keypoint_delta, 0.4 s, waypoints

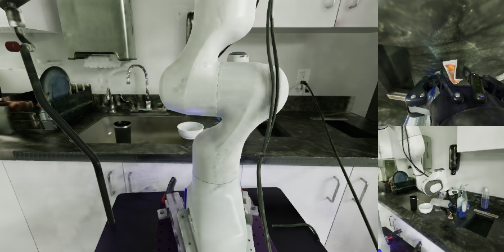R 213 337 845, 9 97 24, -100 9 -1, 54. Camera 359, 0 36 93, 100 0 0

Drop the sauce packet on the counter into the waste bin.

R504508501496498506505498505
